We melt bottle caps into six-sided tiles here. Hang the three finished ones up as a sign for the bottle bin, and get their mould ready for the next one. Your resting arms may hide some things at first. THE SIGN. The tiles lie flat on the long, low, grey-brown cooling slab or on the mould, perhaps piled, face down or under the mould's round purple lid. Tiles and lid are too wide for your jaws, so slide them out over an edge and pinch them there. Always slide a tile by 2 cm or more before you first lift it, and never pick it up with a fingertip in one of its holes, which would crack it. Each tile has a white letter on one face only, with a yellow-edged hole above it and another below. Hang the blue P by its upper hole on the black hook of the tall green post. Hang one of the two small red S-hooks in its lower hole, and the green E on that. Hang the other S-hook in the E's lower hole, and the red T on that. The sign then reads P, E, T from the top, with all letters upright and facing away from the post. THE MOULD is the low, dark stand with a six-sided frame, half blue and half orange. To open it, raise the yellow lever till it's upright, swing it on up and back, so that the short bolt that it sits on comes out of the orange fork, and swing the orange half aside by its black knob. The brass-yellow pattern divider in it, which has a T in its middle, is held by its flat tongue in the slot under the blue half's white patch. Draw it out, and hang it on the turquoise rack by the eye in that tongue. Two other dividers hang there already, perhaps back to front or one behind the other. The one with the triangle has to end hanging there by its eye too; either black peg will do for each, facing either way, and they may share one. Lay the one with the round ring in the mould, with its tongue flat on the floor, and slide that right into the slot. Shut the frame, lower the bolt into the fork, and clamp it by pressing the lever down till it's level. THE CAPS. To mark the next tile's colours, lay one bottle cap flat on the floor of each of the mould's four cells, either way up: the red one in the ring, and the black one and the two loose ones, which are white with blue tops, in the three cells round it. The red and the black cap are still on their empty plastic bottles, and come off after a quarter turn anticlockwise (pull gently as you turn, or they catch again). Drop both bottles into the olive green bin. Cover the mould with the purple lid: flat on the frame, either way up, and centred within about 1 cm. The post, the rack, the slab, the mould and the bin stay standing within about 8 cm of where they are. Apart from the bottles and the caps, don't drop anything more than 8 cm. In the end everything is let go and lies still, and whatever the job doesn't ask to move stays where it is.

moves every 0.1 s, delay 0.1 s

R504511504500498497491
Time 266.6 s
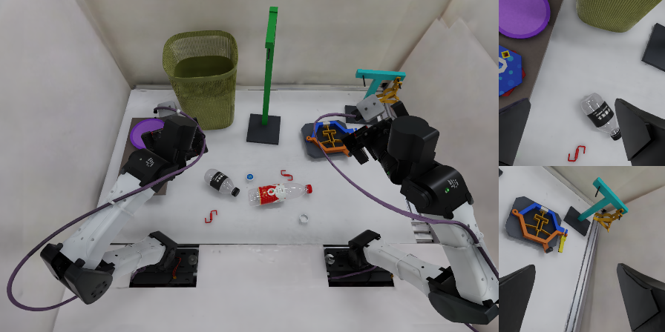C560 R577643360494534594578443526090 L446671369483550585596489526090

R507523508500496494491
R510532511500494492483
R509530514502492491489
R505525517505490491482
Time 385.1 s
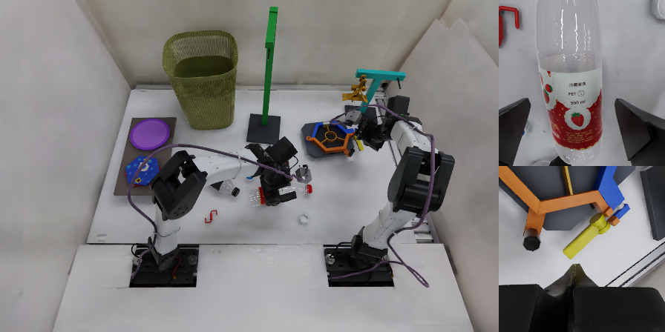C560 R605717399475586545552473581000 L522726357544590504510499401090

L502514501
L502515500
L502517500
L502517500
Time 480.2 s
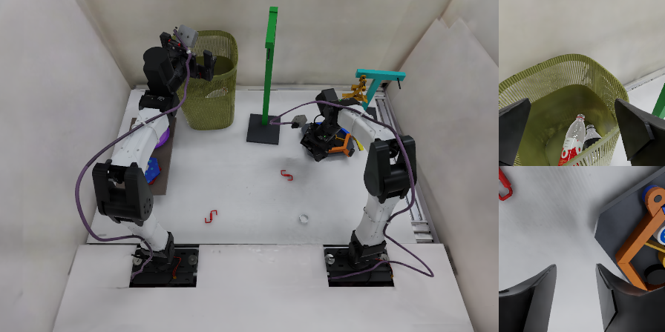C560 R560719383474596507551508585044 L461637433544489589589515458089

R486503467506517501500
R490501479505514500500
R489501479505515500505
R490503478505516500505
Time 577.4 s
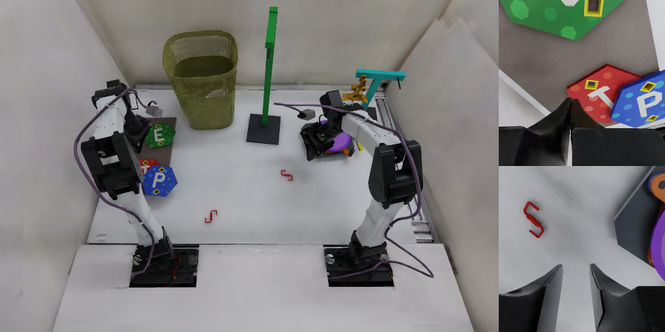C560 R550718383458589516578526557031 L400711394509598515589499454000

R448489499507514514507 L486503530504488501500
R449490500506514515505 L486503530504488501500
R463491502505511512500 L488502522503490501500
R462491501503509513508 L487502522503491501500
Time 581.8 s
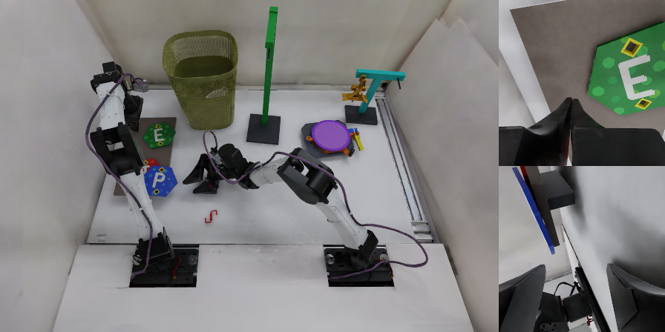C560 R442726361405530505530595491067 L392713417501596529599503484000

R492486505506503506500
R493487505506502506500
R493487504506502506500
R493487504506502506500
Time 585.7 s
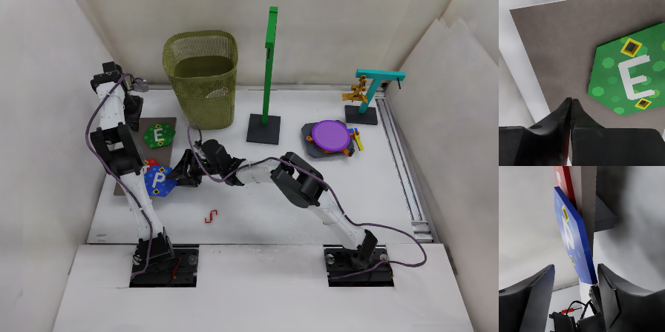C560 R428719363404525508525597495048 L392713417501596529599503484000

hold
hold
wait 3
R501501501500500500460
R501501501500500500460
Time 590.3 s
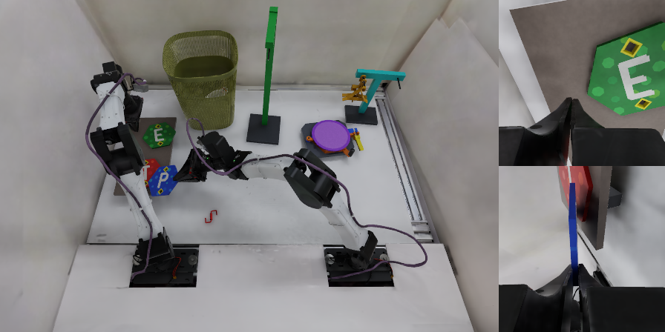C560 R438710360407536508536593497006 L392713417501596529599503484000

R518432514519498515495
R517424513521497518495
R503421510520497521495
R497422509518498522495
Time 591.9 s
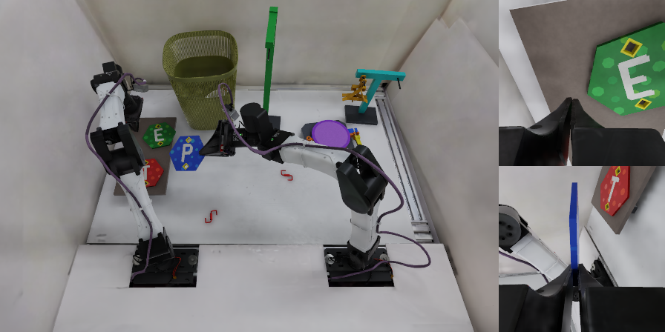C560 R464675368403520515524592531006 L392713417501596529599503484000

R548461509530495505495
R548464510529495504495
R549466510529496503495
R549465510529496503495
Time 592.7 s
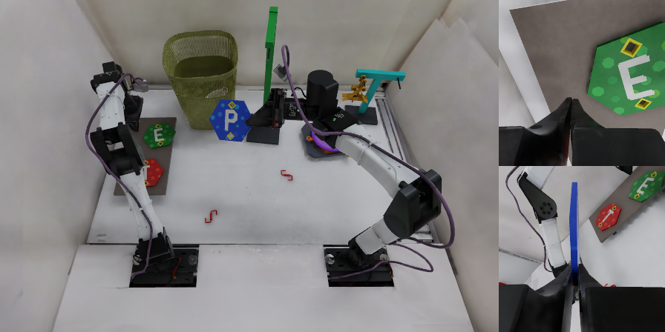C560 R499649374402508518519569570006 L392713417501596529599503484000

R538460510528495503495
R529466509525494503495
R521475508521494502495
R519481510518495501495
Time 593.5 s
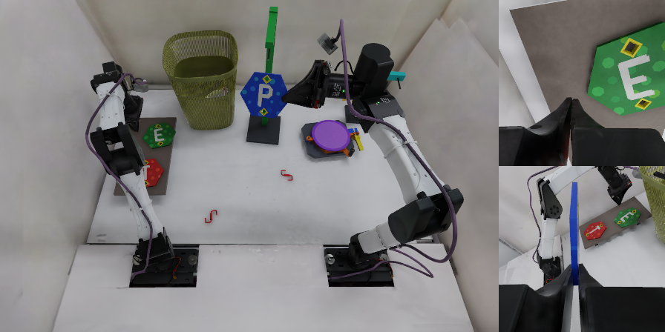C560 R518630377401500514513546588006 L392713417501596529599503484000

R496511539504500500495
R496511532504500500495
R496507529506500501495
R497506527506500501495
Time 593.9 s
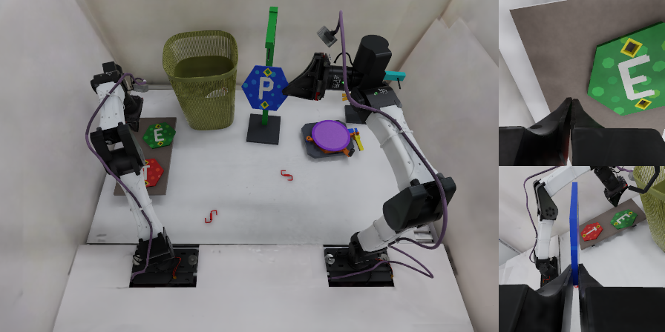C560 R518631382401501513512547587006 L392713417501596529599503484000

R497507529506501501495
R497507531506501501495
R497508531506501501495
R497507530506501501495
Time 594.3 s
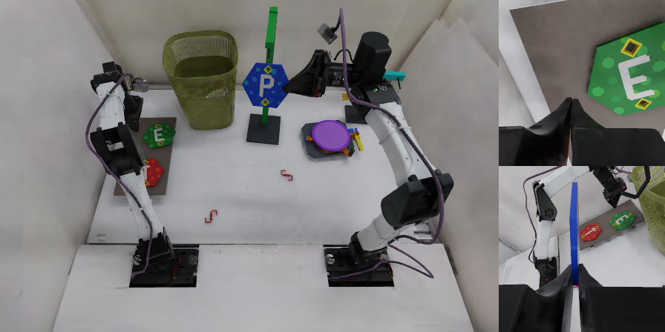C560 R519631385401500513511547587006 L392713417501596529599503484000

R496507527506501501495
R496507524506501501495
R496508522506501501495
R496508521506501501495
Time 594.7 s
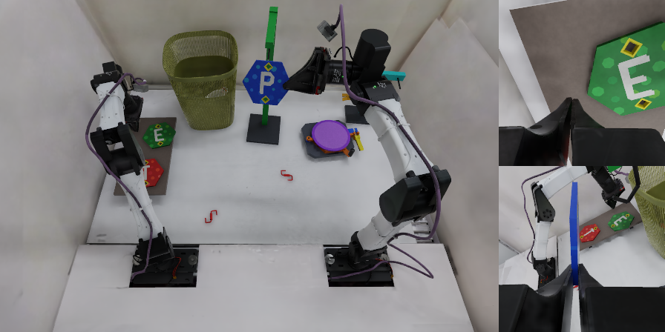C560 R519631386401500512511547588006 L392713417501596529599503484000

R496508522506502500495
R496508522506502500495
R496507520505502501495
R497504514505502501495
R499498508506501501495
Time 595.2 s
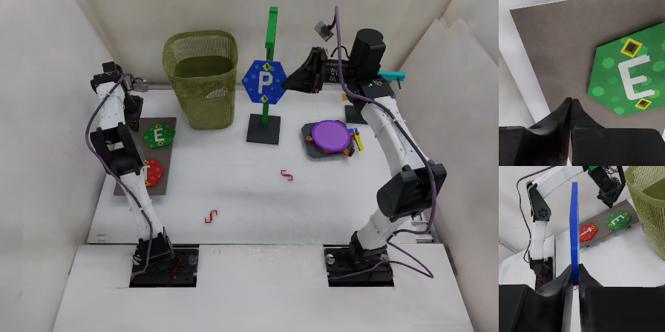C560 R518634390401501512511547588006 L392713417501596529599503484000

R500496504505501501495
R500497502503501501495
R500499502
hold
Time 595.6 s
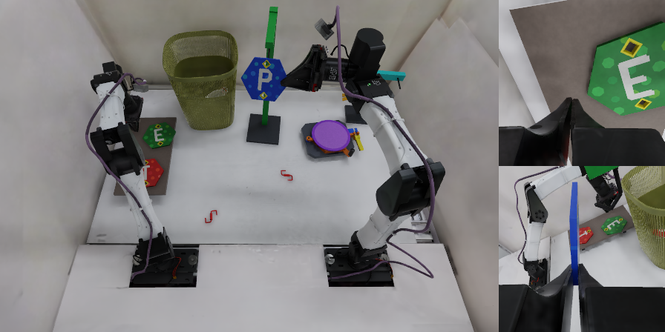C560 R518632391401499512511541590006 L392713417501596529599503484000

R500502500
R500503500
R500503500
R500503499
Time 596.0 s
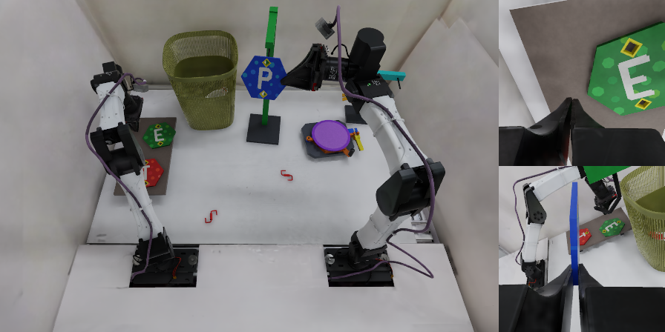C560 R518632392401499513511541591006 L392713417501596529599503484000

R500502499
hold
hold
hold
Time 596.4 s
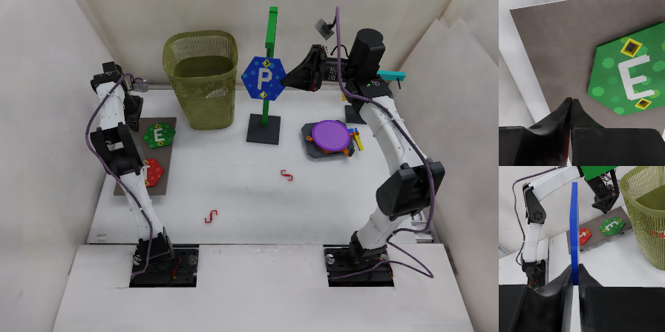C560 R518633392401499513511542590006 L392713417501596529599503484000

hold
R501500502
R502499504
R502499507500501500495
R503498510
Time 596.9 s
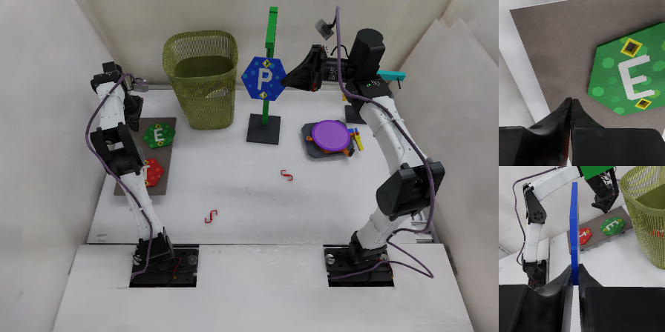C560 R518633392401499514512543590006 L392713417501596529599503484000

R502497508
R501496506
R501494503
R500494502
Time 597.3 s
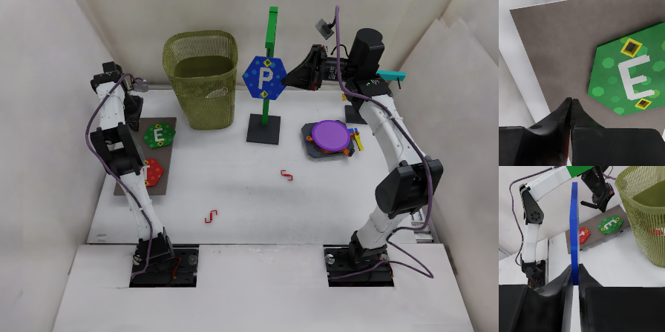C560 R519634394401499514513544589006 L392713417501596529599503484000

R500494502
R500494502
R500495501
R500497501
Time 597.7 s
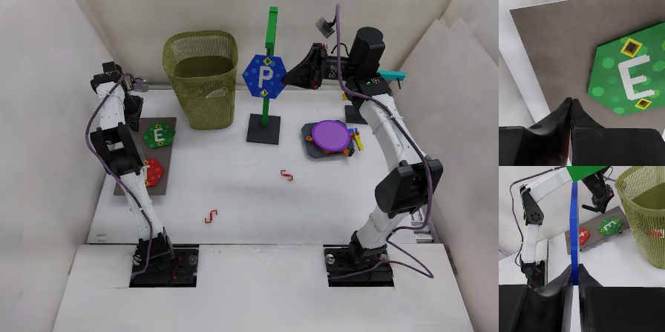C560 R519633394401499514512543589006 L392713417501596529599503484000

hold
hold
hold
hold
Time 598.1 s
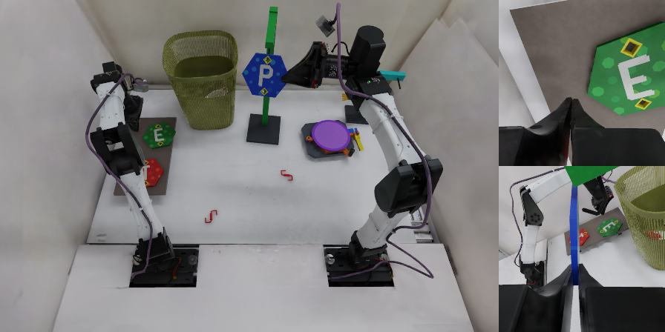C560 R519633394401499514513543590006 L392713417501596529599503484000

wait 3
R501500499
hold
hold
R500501500
R500502502
R500502504
R500503505
R501503506
R501502506
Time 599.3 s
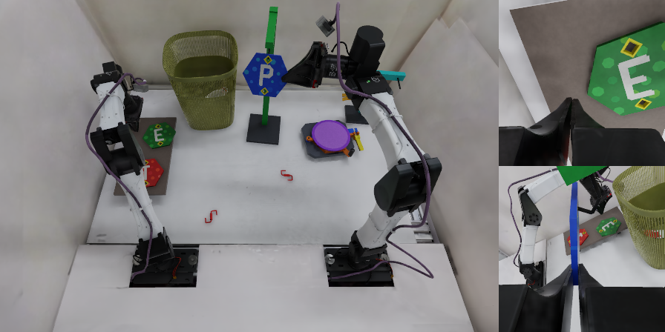C560 R519634396401499515513543589006 L392713417501596529599503484000

R501500504
R500498502
R500498500
R499497499
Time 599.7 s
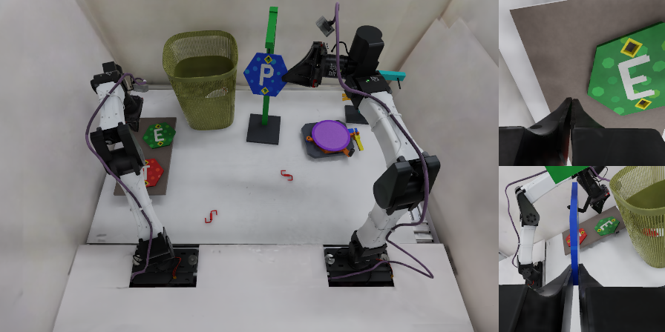C560 R519634397401499515514544589006 L392713417501596529599503484000

R499498499
R499498499
R499498499
hold
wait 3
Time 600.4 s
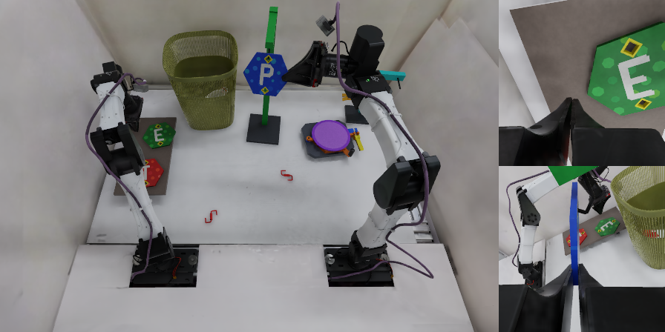C560 R519634397401499515513543589006 L392713417501596529599503484000

hold
hold
R500502501
R500504502
R500505503501500500495
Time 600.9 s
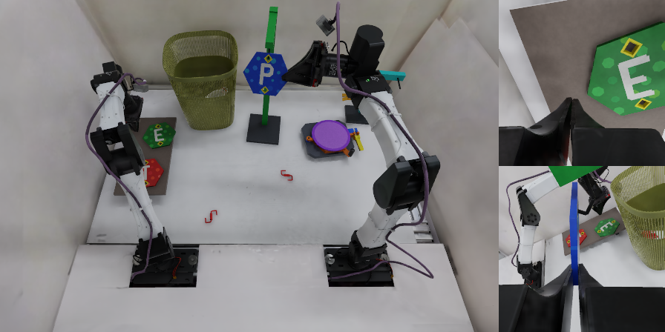C560 R519634397401499515513542590006 L392713417501596529599503484000

R500506504502500500495
R500507505503500499495
R500508505503500499495
R501509506507500498495
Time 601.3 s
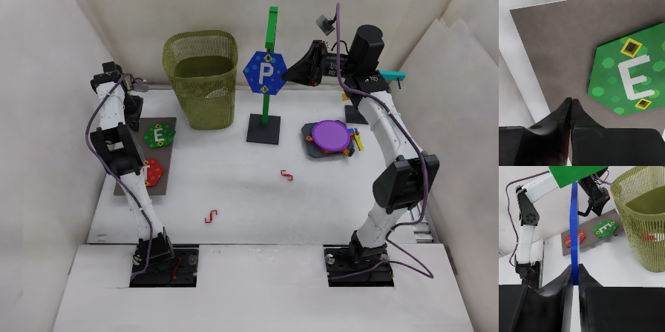C560 R519634398401498514512540591006 L392713417501596529599503484000

R501508507511500498495
R502507508514500497495
R502506508516501497495
R502506508516501497495
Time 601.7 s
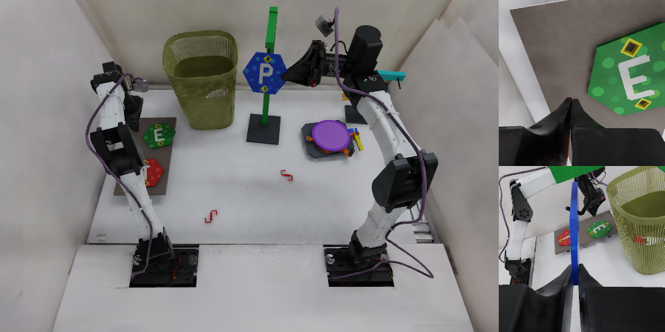C560 R519636400401499513512530595006 L392713417501596529599503484000

R502505508516501497495
R503504507516501497495
R503504508516501497495
R503504507515501497495
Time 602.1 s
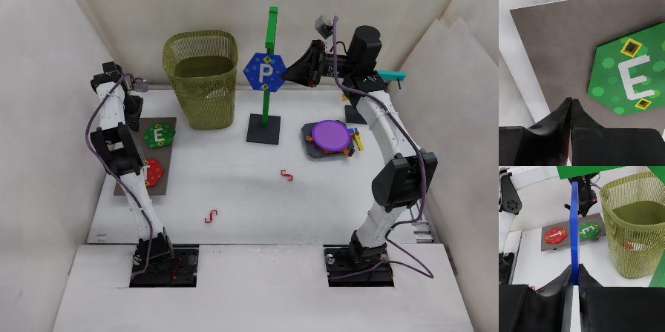C560 R519636401401499513513516598006 L392713417501596529599503484000

R503505507515501497495
R502505505511501498495
R502504504507501499495
R502505503503501499495
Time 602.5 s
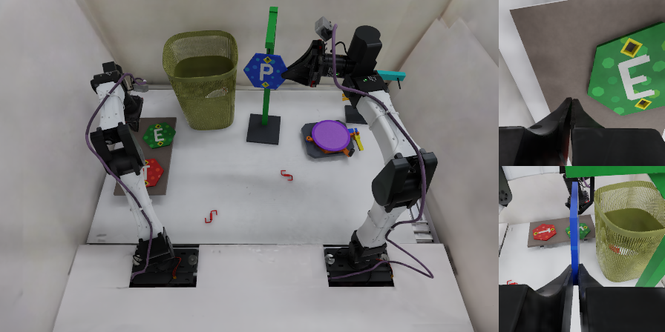C560 R520636402401500513513504599006 L392713417501596529599503484000

R501504503
R501505503
R501505503
R501505502
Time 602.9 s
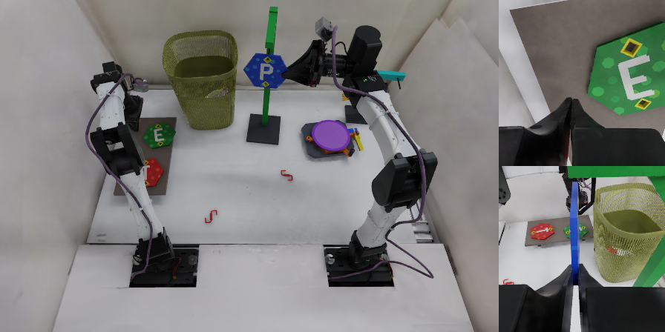C560 R520636403401500512512502599006 L392713417501596529599503484000

R501505502
R501505502
R501505502
R501504501
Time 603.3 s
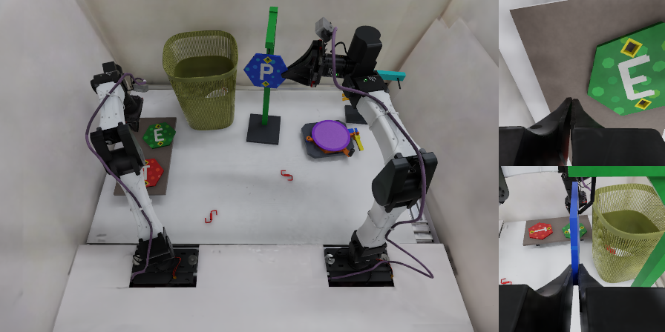C560 R520637403401500513513501599006 L392713417501596529599503484000

R500503500
hold
hold
hold
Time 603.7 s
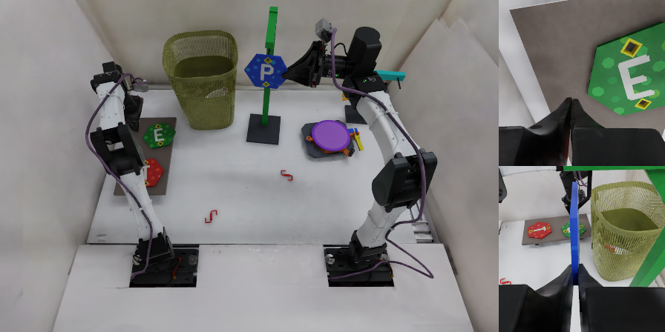C560 R520637404401500514514502599006 L392713417501596529599503484000

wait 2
R500499499499500500517 L504494494502501499500
R500500499499500500517 L509488488504501499500
R500500499499500500515 L513482483506501498500
L515468484510502499500
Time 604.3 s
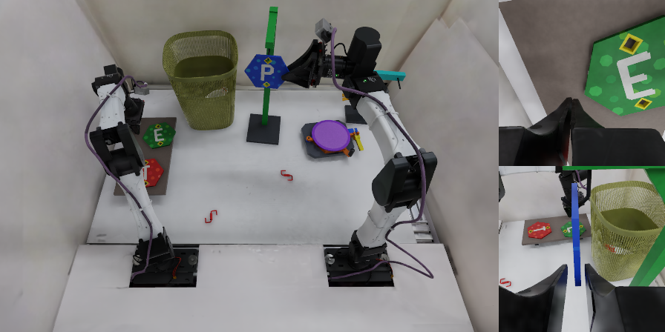C560 R520637404401500514514502599022 L393715413503597525599501484000

R508500498 L515458487515502499500
R516500497 L517458486515502499500
R524500495 L520462482514502498500
R530496491 L522464481514502497500
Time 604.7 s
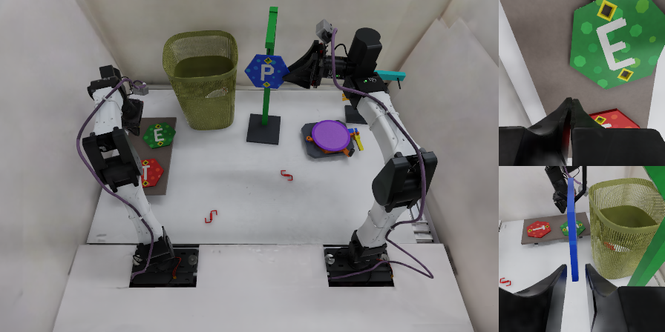C560 R523640405401501516516505599022 L397704407504593536599502483000

R529491487502498500500 L524465479514503497500
R525487484503497501500 L526463479514503496500
R516487484504496501500 L521471487512502497500
R500500477507491496500 L522471487512502497500
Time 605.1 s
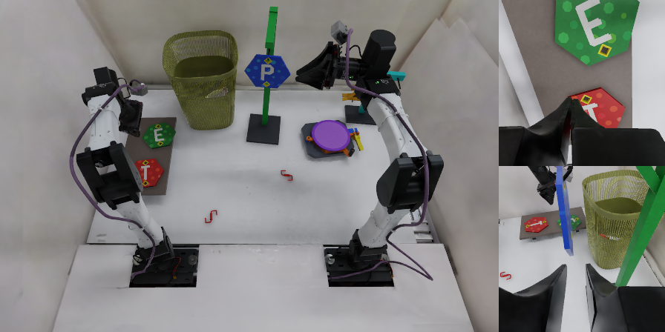C560 R532640404402501517517505598022 L402694399506589546598502482000

R487511472511486492500 L524474484511502496500
R485511473511486491500 L522480485508502496500
R484509473512487492500 L523473482510502496500
R485512477510488493500 L525470481512503496500
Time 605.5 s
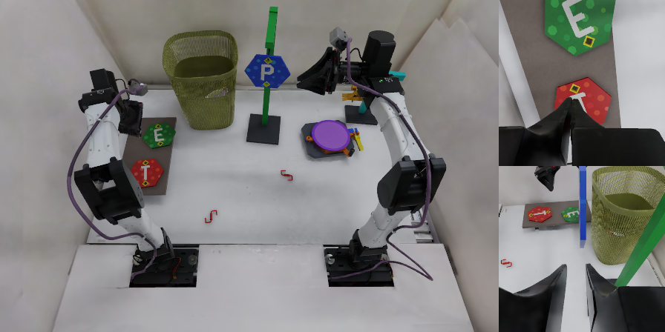C560 R530641399401507510510495599022 L407686394508584553598502481000

R489516483506490495500 L523477481509503496500
R488516485505490495500 L525473480510503496500
R488514485505490495500 L526471480511503496500
R488511486505490496500 L525478479509503496500
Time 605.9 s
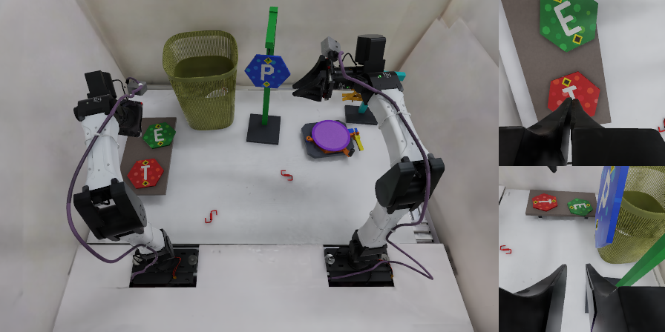C560 R527646395401513504502490599022 L412678388511578561598503480000

R485514482507489494500 L526475476509503495500
R483519479508488492500 L526473475509503495500
R481522477510487491500 L528473472509503495500
R485518481507490493500 L523483478505502495500
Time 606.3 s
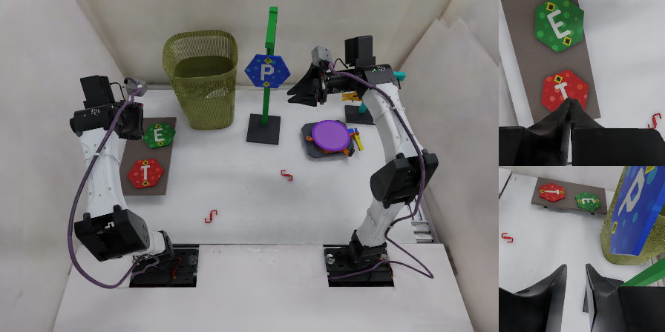C560 R523650391402520495492482598022 L418668381513570570598504478000

R487519481507490493500 L524483477505502495500
R487518482508490492500 L524483477505502494500
R483520480510488491500 L526479473507503494500
R485515483508490493500 L522483478506503495500
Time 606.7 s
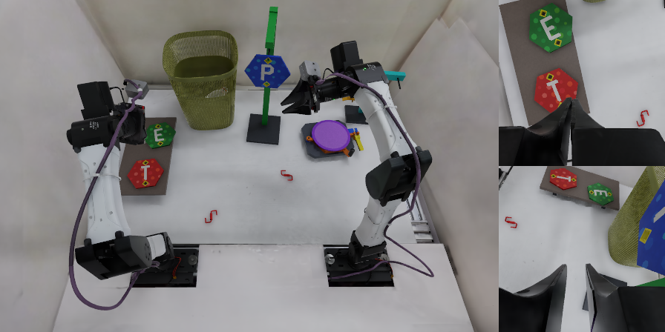C560 R520655387405528490483478596022 L422662375515565574597503477000

R486517483508490493500 L522481477506503495500
R486517484509490493500 L523481478506503495500
R483520481509488491500 L525477475507503495500
R485517484506490493500 L520479480506502496500
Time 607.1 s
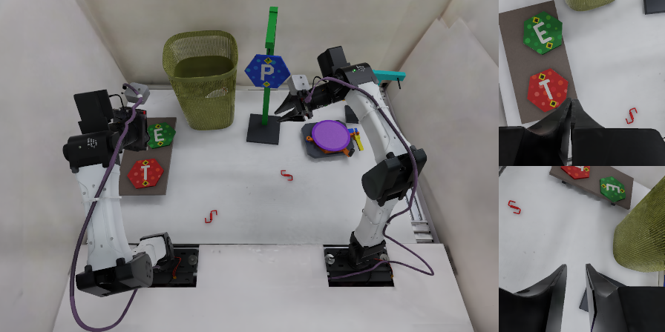C560 R515661382409538483471470591022 L429655367519559579597502475000

R486520483506490493500 L519473479508501496500
R486522484507490492500 L519471479508501496500
R483525481508489491500 L521468476509501496500
R478527475510486489500 L514477483507499497500
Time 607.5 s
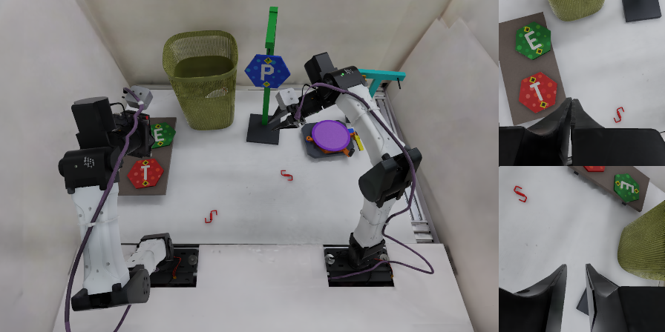C560 R511667378415548478460467585022 L436647360525551582596501471000

R477529472512485487500 L506485489505498498500
R483521479511488490500 L498494498502496499500
R483522480512488490500 L497498503500497500500
R483521481514487490500 L497498504
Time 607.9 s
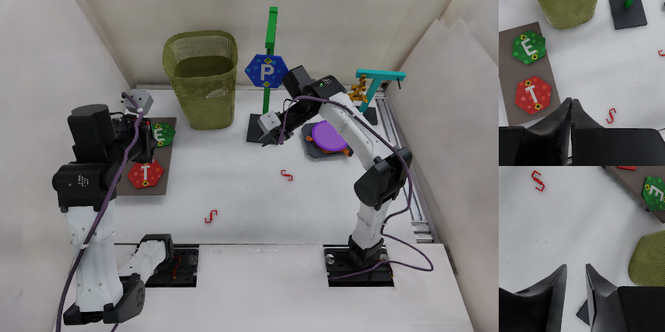C560 R504676370425560471444467576022 L438643356525547585596501471000

R485517485512489492500 L498498504
R481517480513487492500 L499497503
R480520480514487491500 L500497501
R484518485512489492500 L500496501
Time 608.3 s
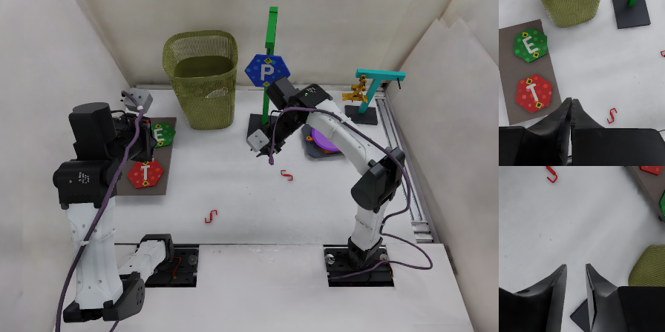C560 R500683364436571470432466565022 L437643356524548585596501473000

R481519481513487491500 L500497501
R480521483514487491500 L500498501
R483520488511490492500
R480526483511488490500
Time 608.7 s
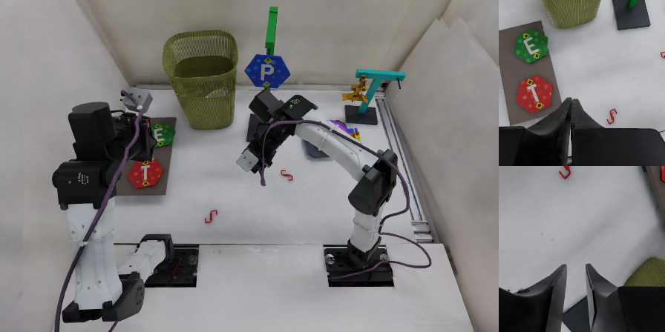C560 R494688358448581472421466551022 L437643356524547585596501473000

R478529483512487489500
R482526487510489490500
R480529483511488489500
R480530483512487488500
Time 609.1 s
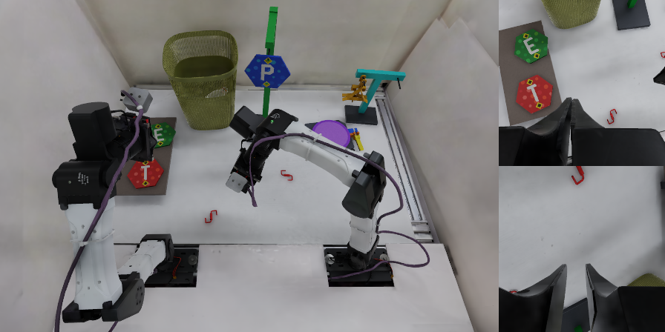C560 R489694353459587474413470539022 L437643356524547585596501473000

R483524488511490491500
R480528484511488490500
R479528486512487490500
R482524490511489491500
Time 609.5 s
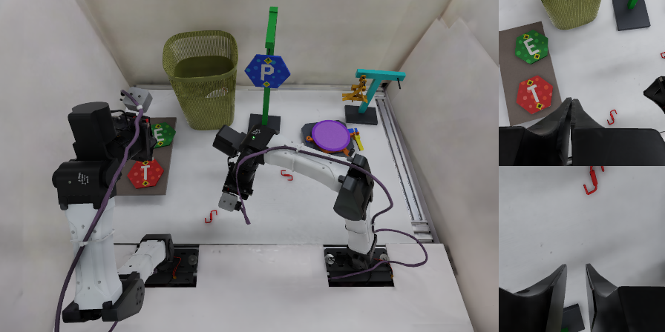C560 R484702347473594480406478525022 L437643357524547585596501473000

R478528487511488490500
R476527488513487490500
R478521491511489493500
R478526489512488491495
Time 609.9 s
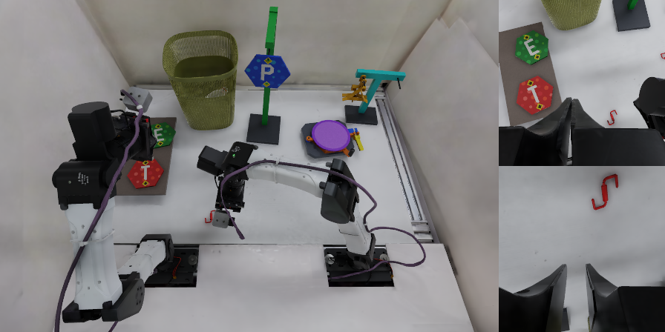C560 R479712342487598488401488511022 L437642357524547585596501473000

R479528489512488490495
R480525492511489492500
R483526491510489492500
R488523493508491493500
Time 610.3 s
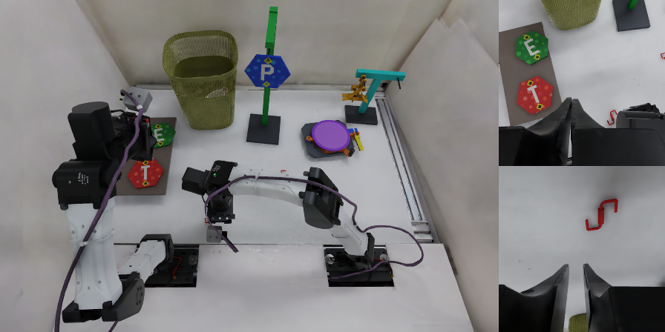C560 R473721339497600496400497499017 L437642357524547585596501472000

R488518496507492495500
R488515496506493496500
R491509497504495497500
R492508498503496499500
